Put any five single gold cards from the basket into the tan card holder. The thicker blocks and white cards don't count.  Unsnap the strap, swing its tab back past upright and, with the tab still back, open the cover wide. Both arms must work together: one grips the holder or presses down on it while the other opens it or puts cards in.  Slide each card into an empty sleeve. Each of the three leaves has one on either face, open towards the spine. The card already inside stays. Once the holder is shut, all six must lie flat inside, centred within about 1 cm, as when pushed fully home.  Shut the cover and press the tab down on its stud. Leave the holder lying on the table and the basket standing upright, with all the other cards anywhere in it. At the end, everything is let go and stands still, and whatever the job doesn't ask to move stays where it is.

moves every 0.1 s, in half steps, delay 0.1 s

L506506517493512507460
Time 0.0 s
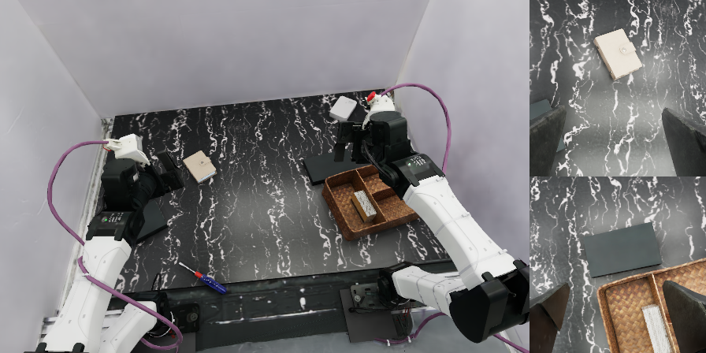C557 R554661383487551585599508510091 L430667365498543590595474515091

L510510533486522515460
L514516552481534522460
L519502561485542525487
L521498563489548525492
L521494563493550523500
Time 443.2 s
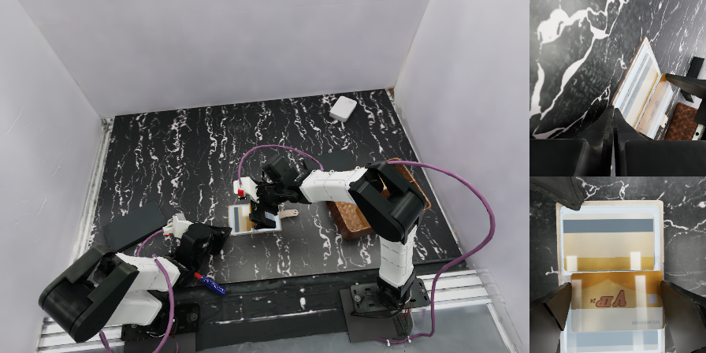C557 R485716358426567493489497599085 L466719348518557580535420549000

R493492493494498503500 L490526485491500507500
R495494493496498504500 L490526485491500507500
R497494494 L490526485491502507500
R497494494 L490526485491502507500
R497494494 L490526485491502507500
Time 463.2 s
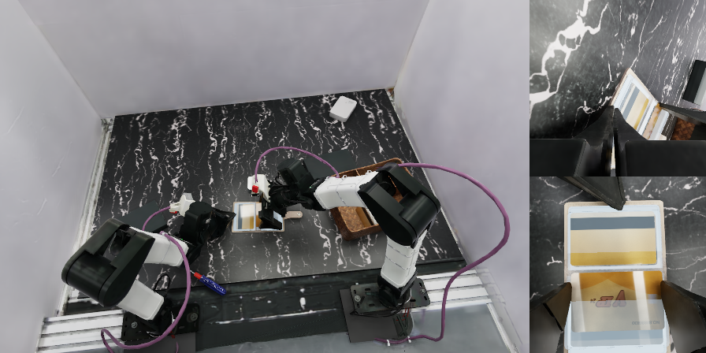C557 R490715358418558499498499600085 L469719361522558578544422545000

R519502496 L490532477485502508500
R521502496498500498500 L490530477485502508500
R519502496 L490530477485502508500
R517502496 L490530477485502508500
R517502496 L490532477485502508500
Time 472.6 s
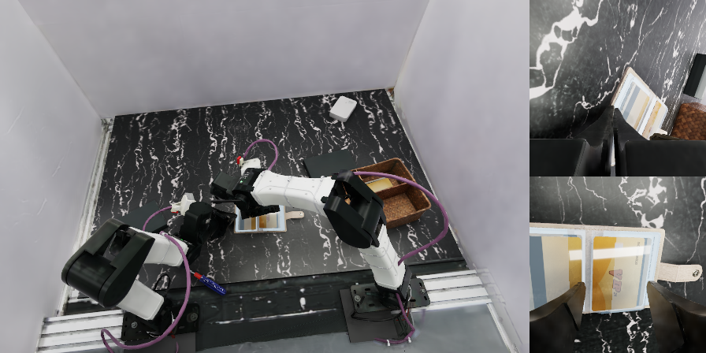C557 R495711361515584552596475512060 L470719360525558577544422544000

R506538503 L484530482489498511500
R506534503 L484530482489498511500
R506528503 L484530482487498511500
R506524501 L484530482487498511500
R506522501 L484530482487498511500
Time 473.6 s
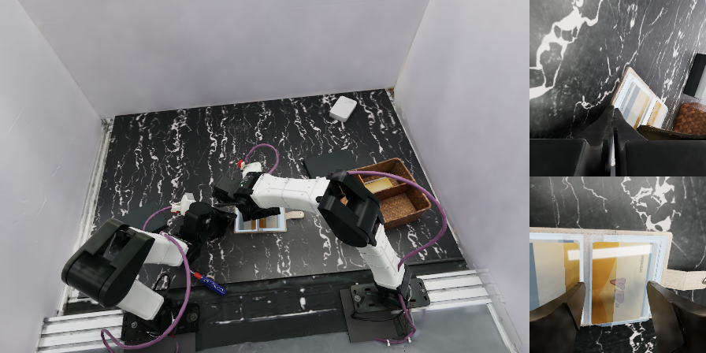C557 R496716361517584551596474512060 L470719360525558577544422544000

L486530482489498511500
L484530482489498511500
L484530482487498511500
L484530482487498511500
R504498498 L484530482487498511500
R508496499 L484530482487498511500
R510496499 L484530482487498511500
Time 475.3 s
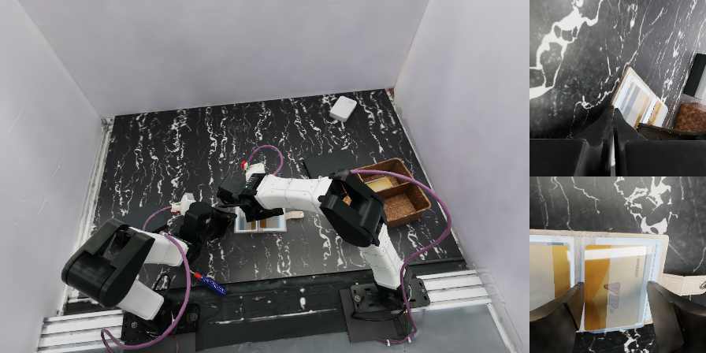C557 R498717362516584552596474513060 L470719360525558577544422544000

R514486498 L484530482487498511500
R512486497 L484530482487498511500
R506486497 L484530482487498511500
R501488494 L484530482487498511500
R499488494 L484530482487498511500
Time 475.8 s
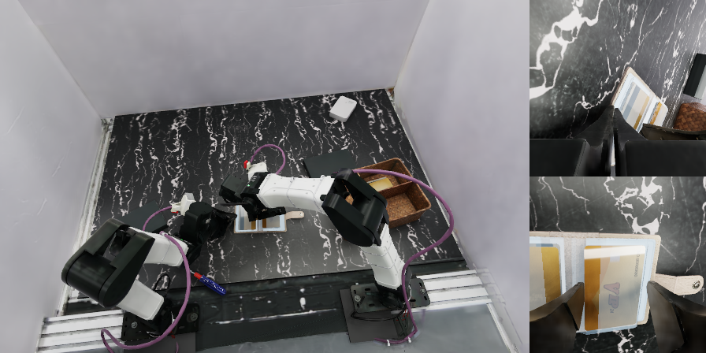C557 R500716362516584551596474512060 L470719360525558577544422544000

R498490496 L484530482487498511500
R498492498 L484530482489498511500
R500496498 L484530482487498511500
L484530482487498511500
L484530482487498511500
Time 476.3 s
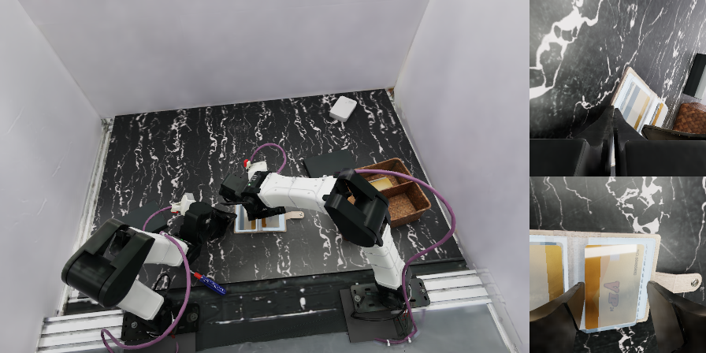C557 R499715362515585551596475512060 L470719360525558577544422544000

L486530482487498511500
R500490500 L484530482487498511500
R496482500 L484530482487498511500
R504464500 L484530482487498511500
R510448503 L486530482489498511500
R512454501498502516484 L486530482487498511500
R512464501497502530484 L484532482487498511500
R514484498495502542487 L482532482487496511500
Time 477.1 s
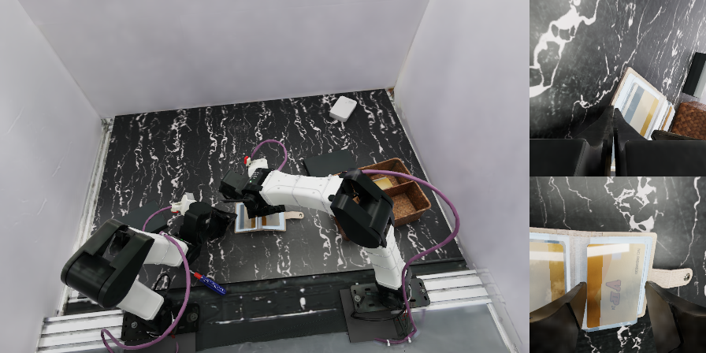C557 R499710361511585551597480512051 L470719360526558577544422544000

R518500502493504547500 L483530486489496511500
R489516505496500558500 L485524488491496509500
R463522504499496564500 L483524490491496509500
R449516508502494557500 L483524490491496509500
R444508512504494553500 L483524490491496509500
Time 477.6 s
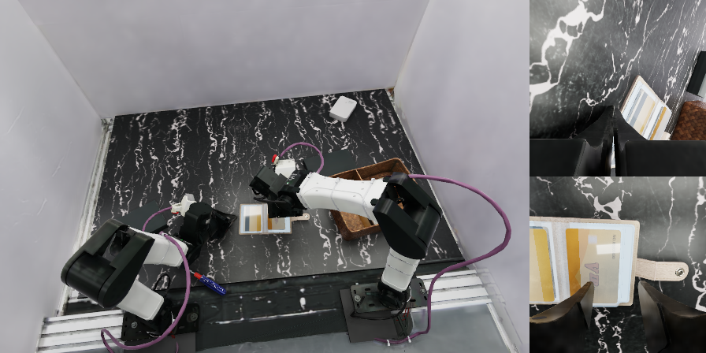C557 R510710358497588547600499508044 L470720359526559576545423545000

R444502516506492553500 L485524488491496509500
R455504511506492553500 L485524488491496509500
R459502510505492545500 L485524488491496509500
R452492515506492537500 L485524490491496509500
R446488518507492529500 L483524490491496509500
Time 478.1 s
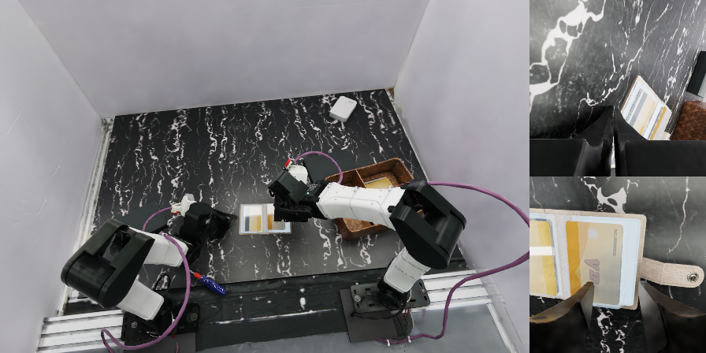C557 R510713357480586547598519508044 L470720359526559576545423545000

R452490517506494523500 L485524490491496509500
R462494516506496519500 L485524490491496509500
R466496512504496515500 L485524488491496509500
R468498513504496515500 L485524488491496509500
R470496513505496513500 L485524490491496509500
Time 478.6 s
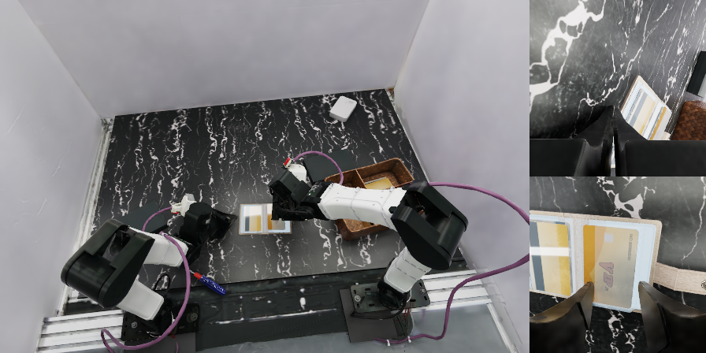C557 R507712358473584548596525510044 L470720359526559576545423545000

R475498511503496510500 L483524490491496509500
R483502508501498506500 L483524490491496509500
R491506505 L485524490491496509500
R498508504 L485524488491496509500
R500506502 L485524488491496509500
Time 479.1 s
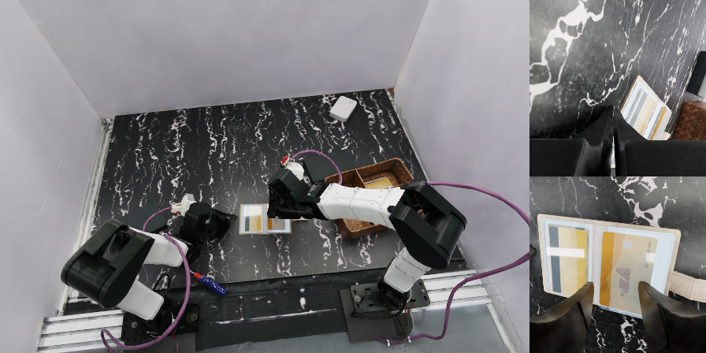C557 R504711359468581549595530512044 L470720359526559576545423545000

L485524488491496509500
L485524490491496509500
L485524490491496509500
L483524490491496509500
L487518491491496509500
L491510491491496509500
L495502491491496509500
L496496496491496509500
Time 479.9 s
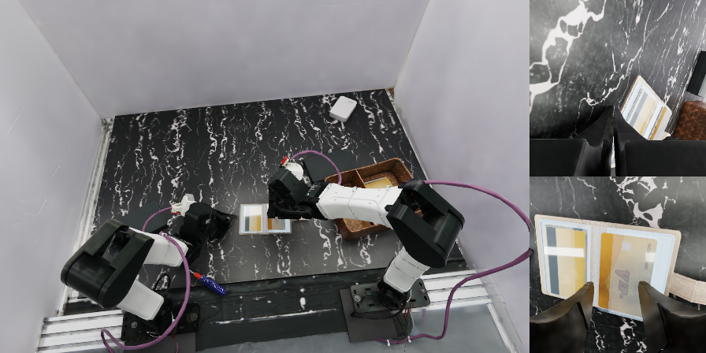C557 R504712359469582548595530512044 L470720358526560575545423546000

L498486498493494507500
L498476500495494506500
L498464502498494504500
L499454506502494502500
L500454516506494501500
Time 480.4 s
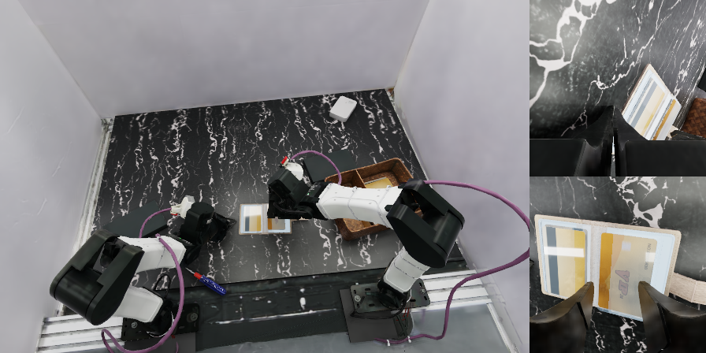C557 R504712359469582548595530512044 L469720354524567570549429551000

L503456525510492499500
L512456523515488496500
L519456514517484492500
L523456507519482488500
L522458504520480486500
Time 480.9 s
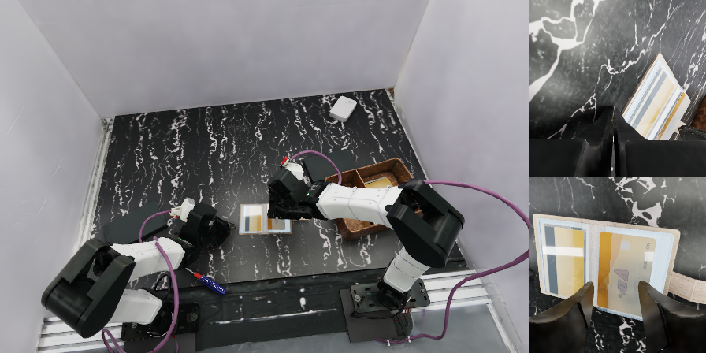C557 R504712359469582548595529512044 L470720351522570568551432553000

L517460510520478484500
L514460520518480486500
L514462522518482486500
L516466522518484486500
L516466520516486486500
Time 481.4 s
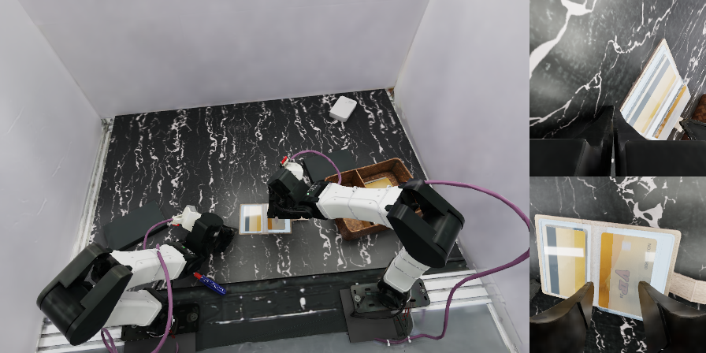C557 R504712359469582548595529512044 L472720347518568571547430554000

L516472522516488486500
L515478526514490485500
L515480528513492487500
L513480526511492489500
L512478523511494491500
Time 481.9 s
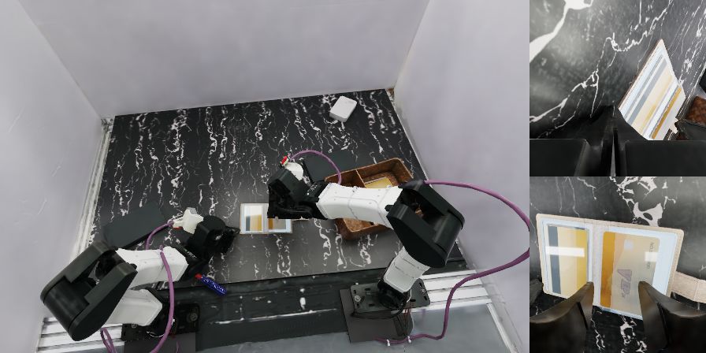C557 R504712359469582548595529512044 L473720348518565574544427553000

L508476519511494491500
L508478519509494493500
L506480517509494493500
L506480517509494493500
L506480517509494493500
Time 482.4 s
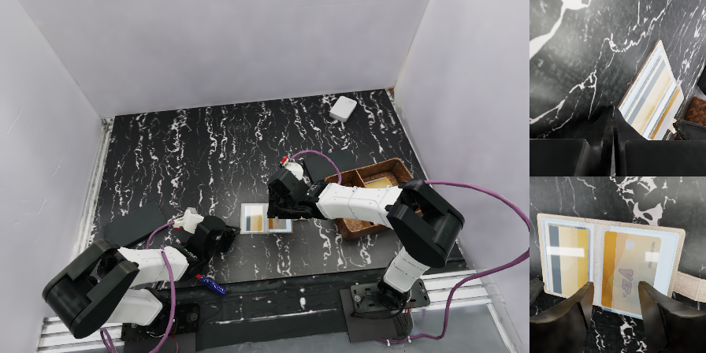C557 R504712359469582548595529512044 L473720348518565574543427553000

L506480517509494493500
L506480517509494495500
L506480517509494495500
L506480517509494495500
L506480517509494493500
L506480517509496493500
L506480517507496493500
L506480517507496495500
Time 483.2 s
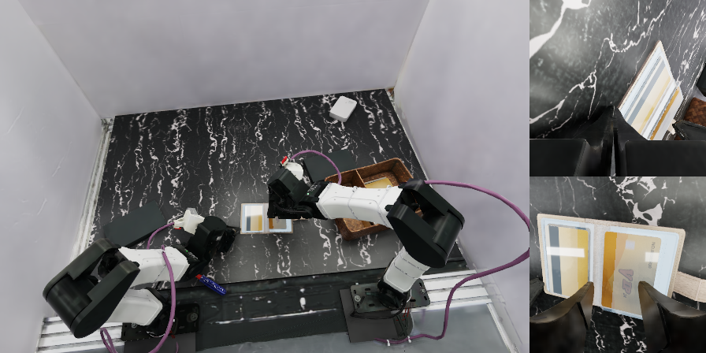C557 R504712359469582548595529512044 L473720348518564575542427553000

L506480517507496495500
L505478509507496495500
L502476502507496495500
L498476496507498495500
L497474490507498495500
L499466494509498495500
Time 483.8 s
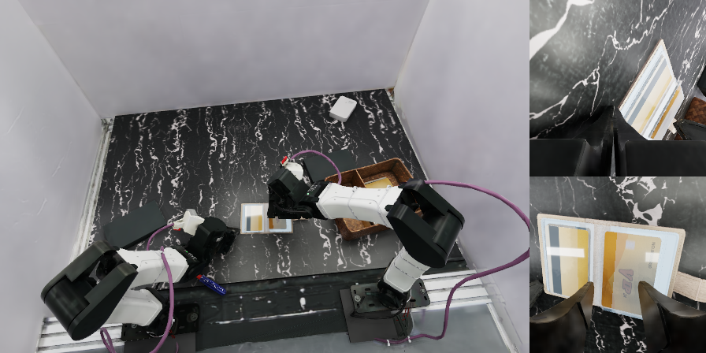C557 R504712359469582548595529512044 L472720347517565574542427554000

L504458500509498495500
L505450511511496493500
L508442517511496491500
L512444523513496491500
L515446526513496489500
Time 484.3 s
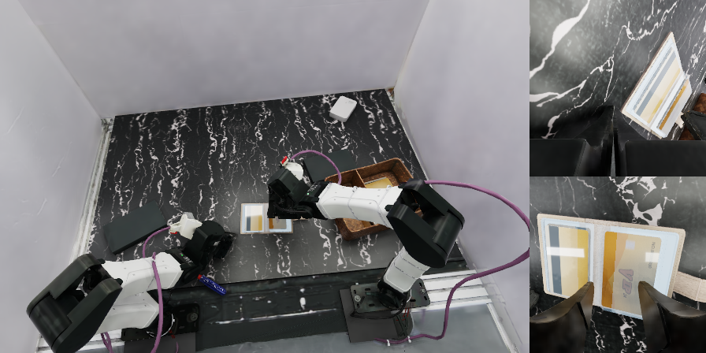C557 R504712359469582548595529512044 L471719343516567572545430555000

L519446532515496488500
L520444534518496486500
L522442535520496486500
L522442535520496486500
L521446532518496486500
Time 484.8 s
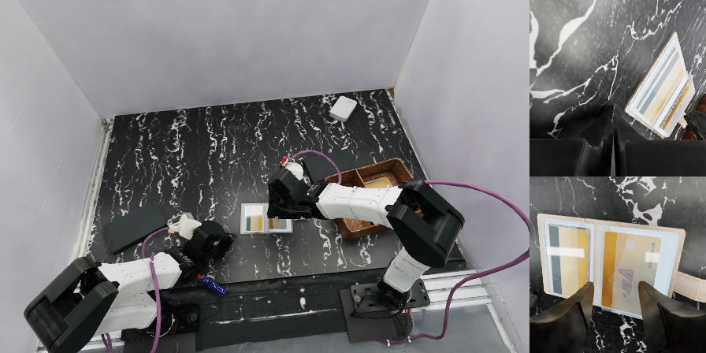C557 R504712359469582548595529512044 L471718344516567573544430555000

L515458526513498489500
L508476515509498493500
L503490508504498496500
L502496502
hold
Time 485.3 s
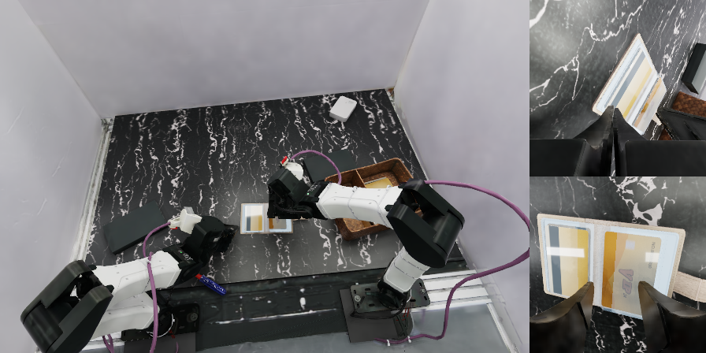C557 R504712359469582548595529512044 L473712347518562577540424552000

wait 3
L504506504
L507512511
L510518515
L514520520
L516514520
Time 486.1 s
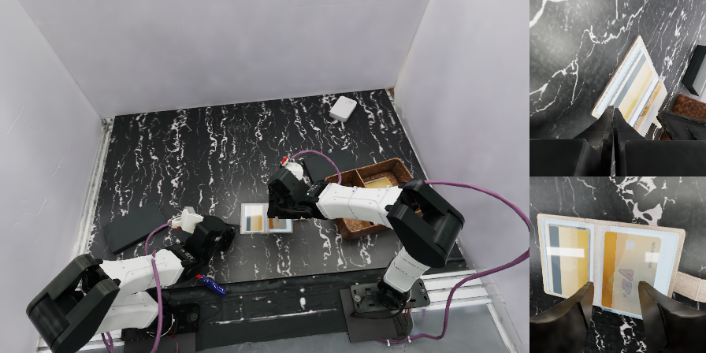C557 R504712359469582548595529512044 L474714348517562576540425552000

L516508522
L514506518
L510508515
L510510515
L510510515
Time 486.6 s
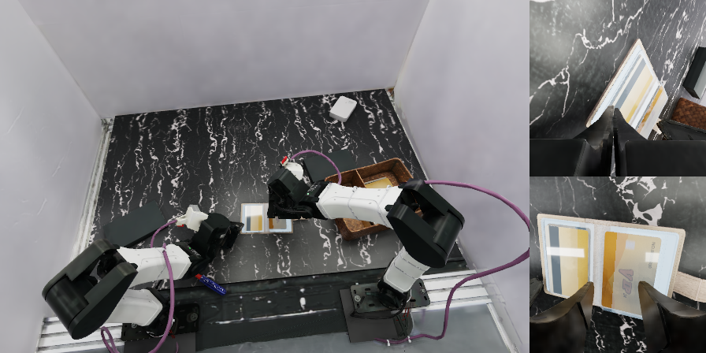C557 R504712359469582548595529512044 L476716351518562577540424552000

L507510511
L503506508
L500504504
L500506502
L498508502
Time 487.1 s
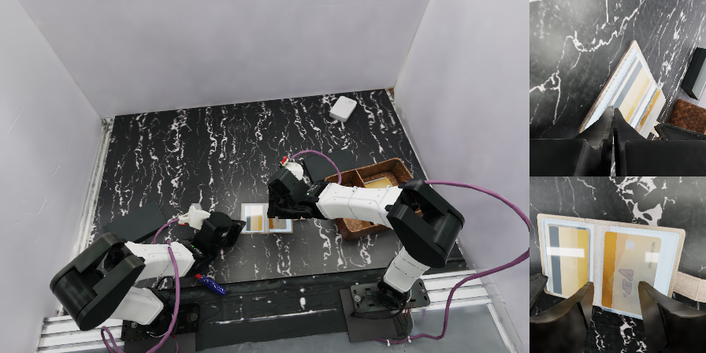C557 R504712359469582549595529512044 L477716352518561577539423551000

L498508502
L498508500
L500504500
hold
hold
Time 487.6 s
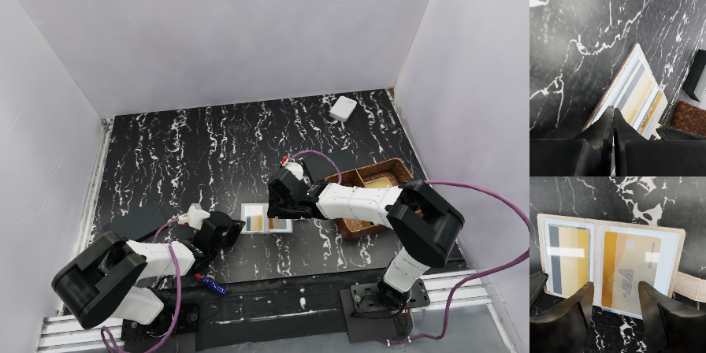C557 R504712359469582549595529512044 L477717353518561577539424552000

hold
L498504498
L498504498
L498504498
hold
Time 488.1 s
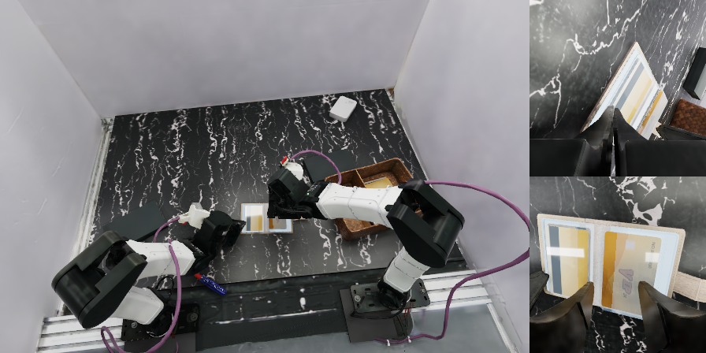C557 R504712359469582549595529512044 L477717353518562577540424551000

hold
L498506498
L498510498
L500514498
L498516498
L497518494
L493522487
L490526483
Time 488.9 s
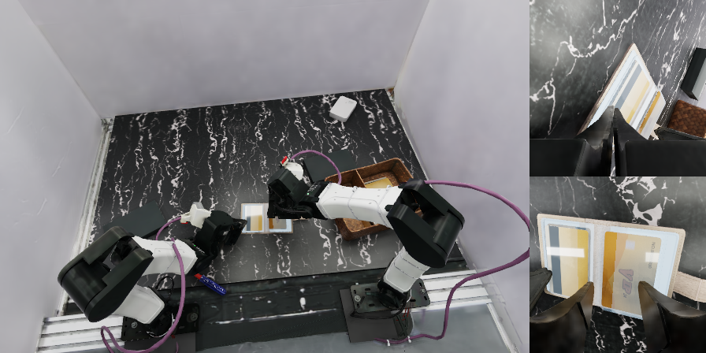C557 R504712359469582549595529512044 L478717354519560578539423550000

L486530478
L483534474496500504500
L481538470493500505500
L481540468491500507500
L480544466489500507500
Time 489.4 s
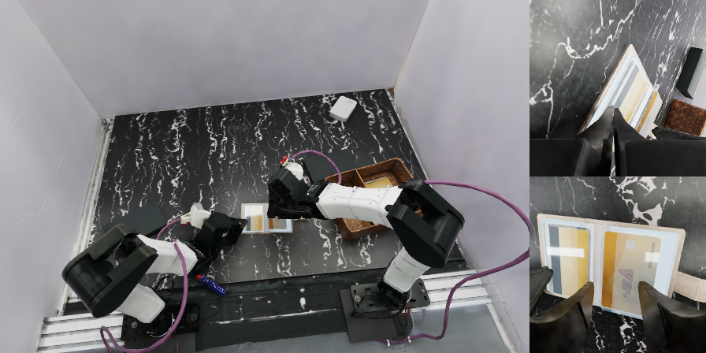C557 R504712359469582549595529512044 L478717354521557580537420547000

L480544466489500509500
L480544466487500509500
L480544466487500511500
L480544466485500510500
L480544466485500510500
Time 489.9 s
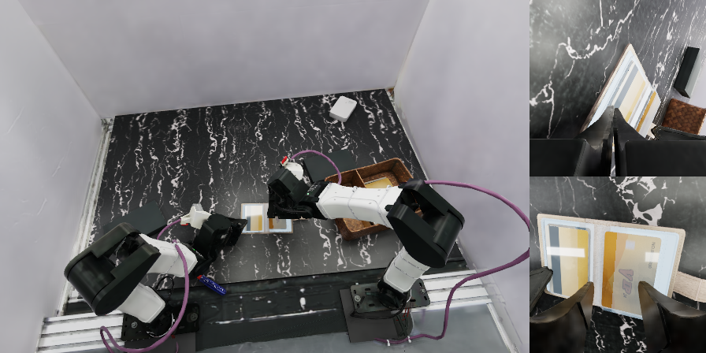C557 R504712359469582549595529512044 L478717354521556580536419546000

L479544468485500510500
L479544468485500512500
L479542470487500513500
L481540474487502513500
L481538476486502515500
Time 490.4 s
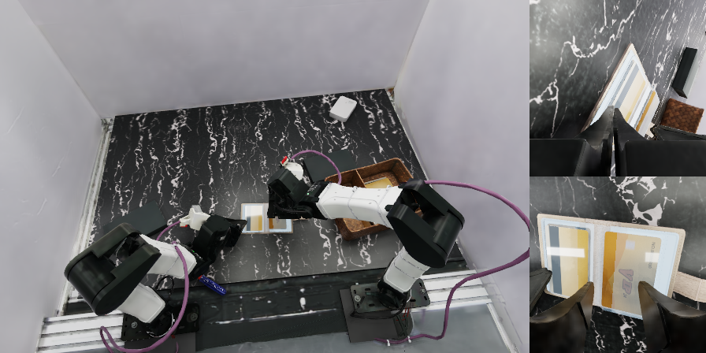C557 R504712359469582549595529512044 L478717354522555581534418546000

L483538476486502515500
L483538476486502515500
L482538478486502515500
L482538478486502515500
L484536478486502515500
L484536478486502515500
L482536478486502515500
L482538478486502515500
L484536478486502515500
L484536478486502515500
L500500500500500500500
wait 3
L498502498498502504500
L496504496493504507500
L493506493491504511500
L493506491488506515500
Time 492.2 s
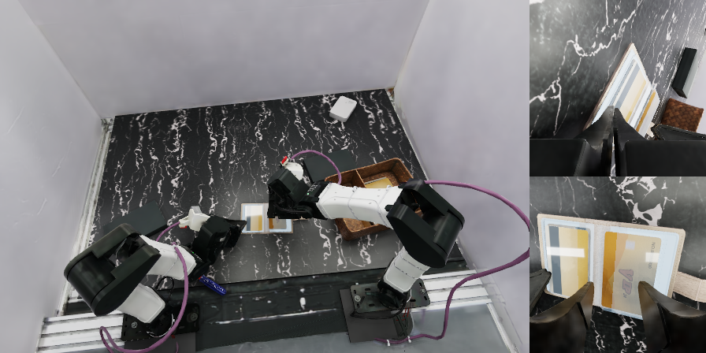C557 R504712359469582549595529512044 L477717353521555581534419547000

L495508489488508519500
L495508489488510521500
L493510489488510521500
L491512489488510521500
L491514487486510521500
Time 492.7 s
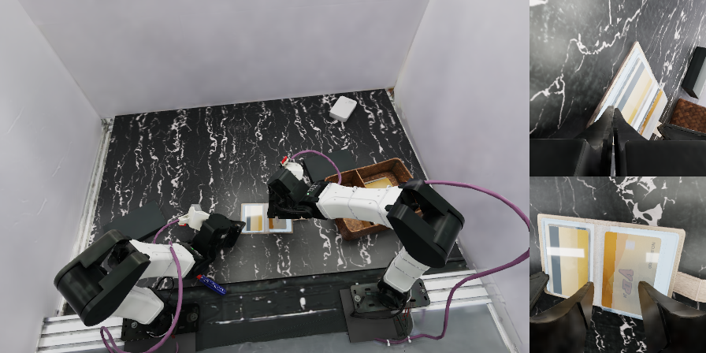C557 R504712359469582549595529512044 L477717352519560578540423549000

L491516487486510519500
L492520485486510519500
L490524483486510519500
L490526483486510519500
L488530481486510519500
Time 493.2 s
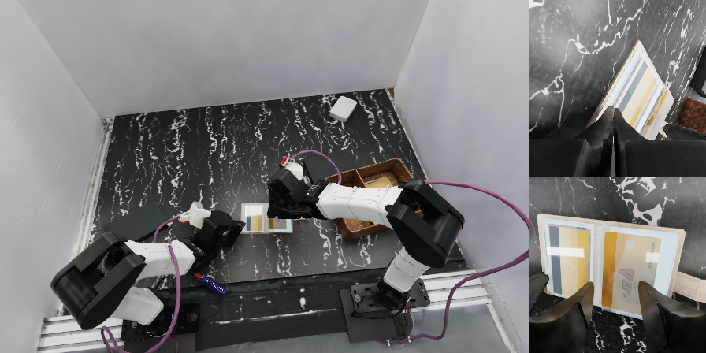C557 R504712359469582549595529512044 L477717352517563576545426551000

L488528481486510519500
L488528481486508517500
L488528481486508517500
L488528481486508515500
L488528481486508515500
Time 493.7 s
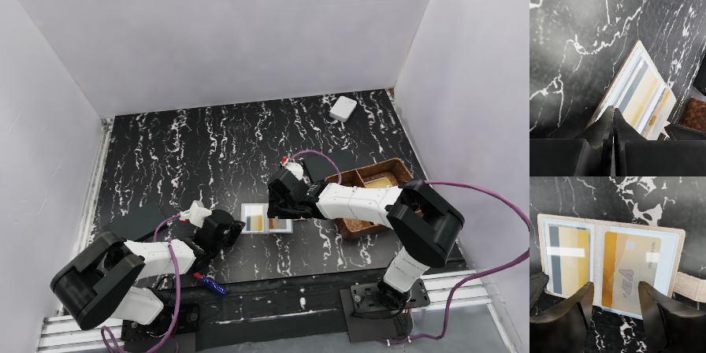C557 R504712359469582549595529512044 L477717352517564575547428550000

L488528481486508515500
L488530481486506515500
L488528481487506513500
L490528481487506513500
L488528481487506513500
L490528481487506513500
L490528481487506513500
L490528481487506513500
L486528482487506513500
L486526484487506513500
L484524484489506513500
L481522486489506513500
L479520486489506513500
L477518487487506513500
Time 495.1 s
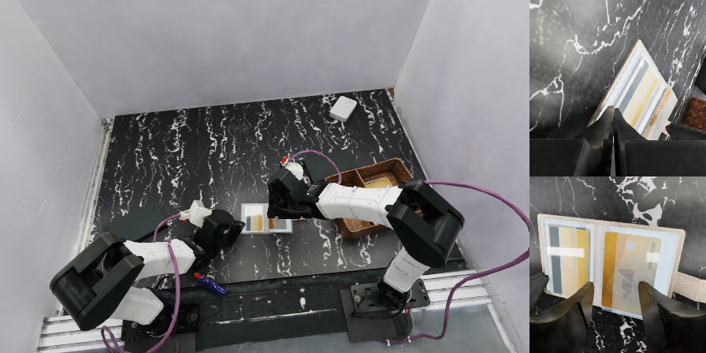C557 R504712359469582549595529512044 L477717352517564575548428550000

L477518487489506513500
L483512492491504509500
L489506495495504508500
L489508495495502508500
L489506495495502508500
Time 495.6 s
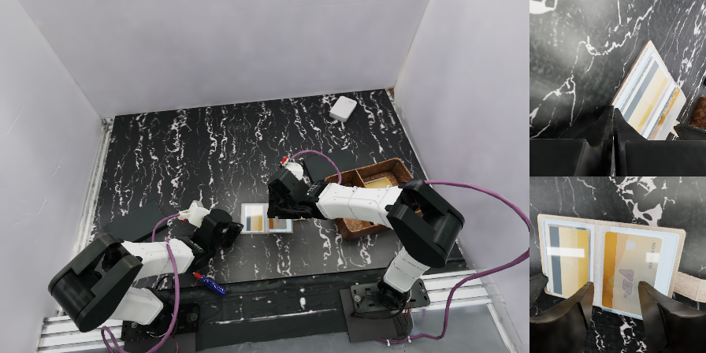C557 R504712359469582549595529512044 L475719351517567573550431552000

L489508495495502508500
L489506495495502508500
L490506497495502506500
L490508497495500506500
L490508497497500506500
L492506497
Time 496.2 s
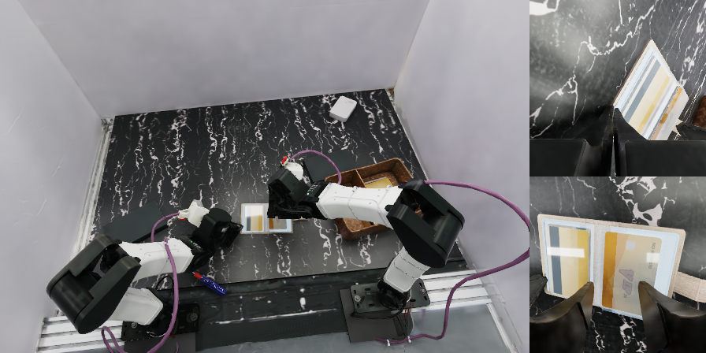C557 R504712359469582549595529512044 L475719351517568572552432552000

L492506497
L492506499
L492506499
L492506499
L492506499
L492506499
R504504500 L492510497
R510510501 L492512497
R510510501 L492514497
R512516501 L492516495
R514520498 L492520495
R513524495 L495522493
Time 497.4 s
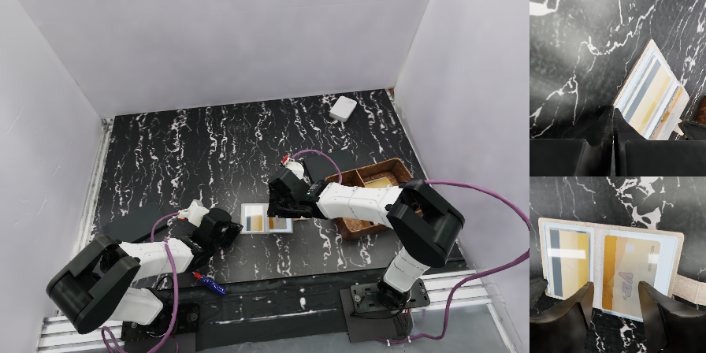C557 R504712360469581549595530511044 L475719351517568572552432552000

R511526495 L495526493
R508520497 L495520493
R506520497 L494520495
R509518495 L496520496
R509518495 L496520496
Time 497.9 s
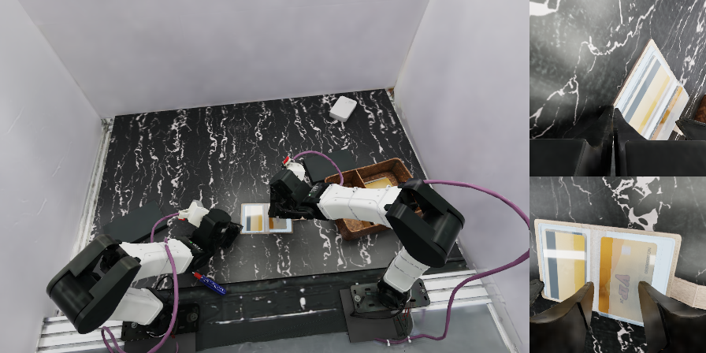C557 R504713360468581550595530511044 L475719351517567572552432551000

R509518493 L494518495
R509518493 L494518495
R509518493 L494520495
R505512494 L496518496
R505510494 L496520496
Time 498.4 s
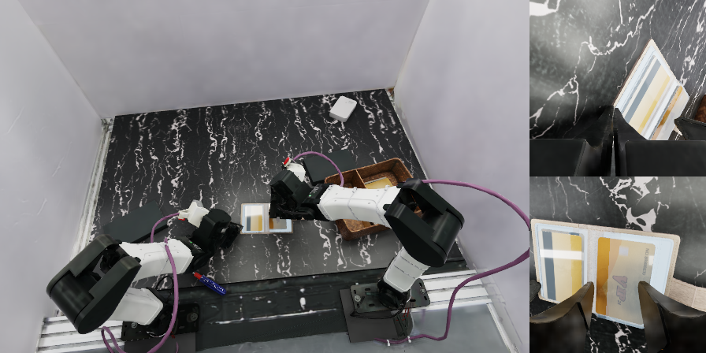C557 R505714360468581550595530511044 L475719351517567572552432551000

R507510493 L496518496
R507510493 L496520496
R507510493 L496518496
R507510493 L496518496
R507510493 L494520495
R507510495 L496520496
R507508495 L496520496
R507508495 L496520496
R503508494 L496518496
R501508494 L494520495
R497508494 L496520496
R495508493 L496520496
R490506495 L494520495
R490506497 L494520495
R486506496 L494520495
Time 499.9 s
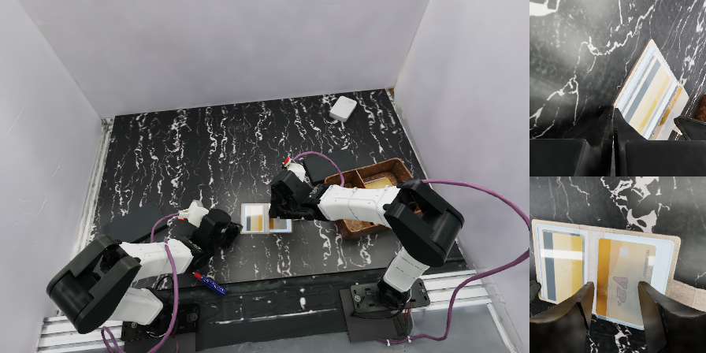C557 R504714361468580550594531512044 L475719351517567572552432551000

R485506494 L496520496
R487506493 L496520496
R489506491 L495520493
R491506491 L494520495
R491506491 L494520495
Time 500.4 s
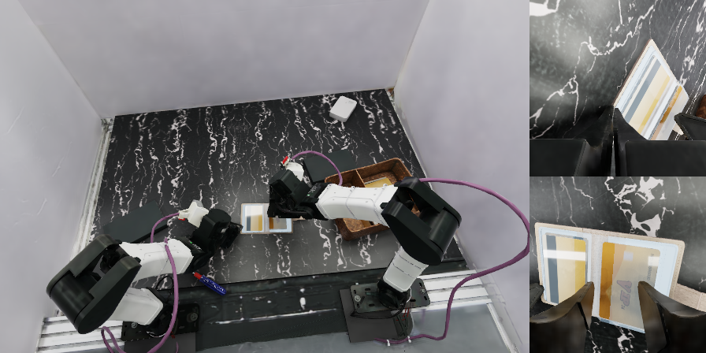C557 R504714361468580550594531512044 L475719351517567572552431551000

R491506491 L495520493
R491506491 L496520496
R493506491 L496520496
R493506491 L494520495
R493506489 L495520493
R493506489 L496520496
R493506489 L495520493
R493506489 L494520495
R493506491 L494520495
R495498489 L495520493
R497488488496504498500 L495520493
R499490488 L495520493
R499490488 L495520493
R509490487 L494520495
R519492488 L494520495
R519492488 L496520496
R526492487 L497520494
R526492487 L495520493
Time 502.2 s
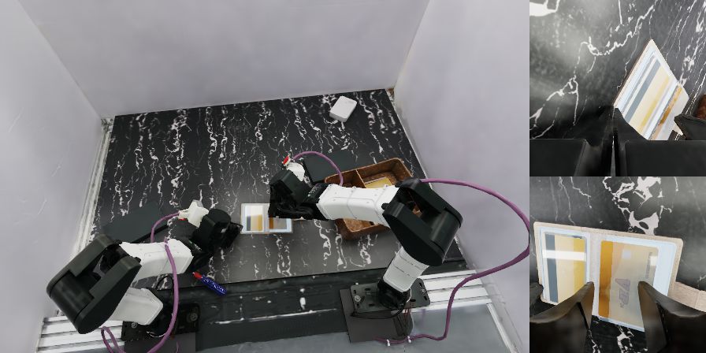C557 R504714361468580550594531511043 L475719351517567572552431551000

R529494489 L495520493
R525492491 L494520495
R523496492 L495520493
R519500494 L495520493
R517504494 L495520493
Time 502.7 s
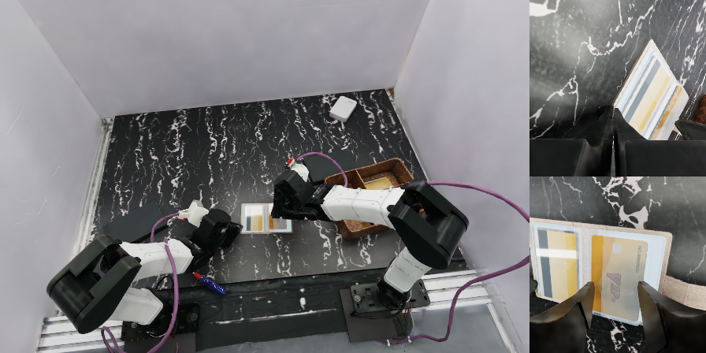C557 R507714360468581549594532510043 L475719351517567572552431551000

R517510494 L495520493
R515508494 L495520493
R515508494499500494500 L495520493
R515508494499500494500 L495520493
R517508494499500494500 L495520493
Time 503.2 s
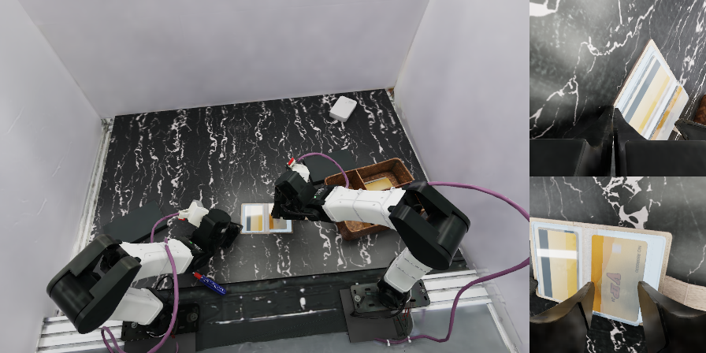C557 R507714360467580550594533511043 L475719351517567572552431551000

R515508494499500492500 L497520494
R515508494499500492500 L495520493
R515508494497500492500 L495520493
R515508494497500492500 L495520493
R515508494497500492500 L497520494
R515508494499500492500 L495520493
R515508494497500492500 L495520493
R515508494497500492500 L495520493
R515508494497500492500 L495520493
R519508494499500492500 L495520493
R521508494497500492500 L495520493
R525508495497500492500 L495520493
R527508495497500492500 L495520493
R527508495499502492500 L495520493
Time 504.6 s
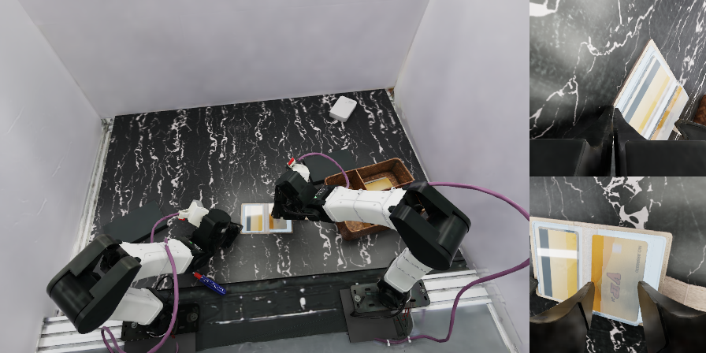C557 R507714360466580550594533511043 L475719351517567572552431551000

R527508495499502492500 L495520493
R527508495499502490500 L495520493
R527508495497502490500 L495520493
R527508495497502490500 L495520493
R525508495497502490500 L495520493
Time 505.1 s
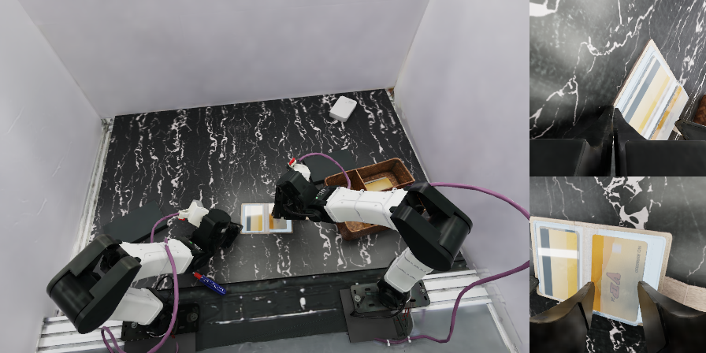C557 R507714360465580550593533512043 L475719351517567572552431551000

R517504494499502492500 L495520493
R489482509506500503500 L495520493
R489482509506500503500 L495520493
R491482511506502503500 L495520493
R491482511506502503500 L495520493
R491482511506502503500 L495520493
R491484511506502505500 L495520493
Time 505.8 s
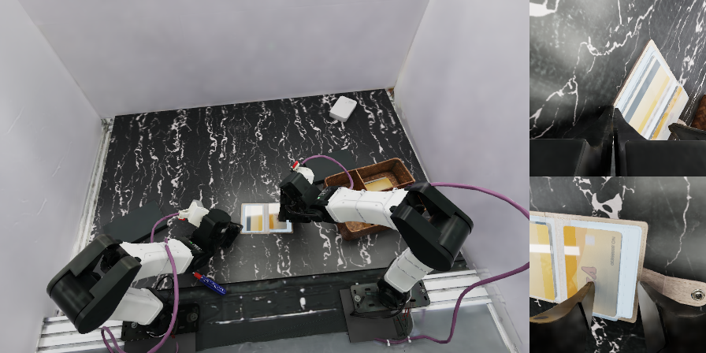C557 R512717358471583547595528510043 L475719351517567572552431551000

R489484509506500505500 L495520493
R487486509505500507500 L495520493
R487486507503500506500 L495520493
R485488506503498506500 L495520493
R485488504503498508500 L495520493
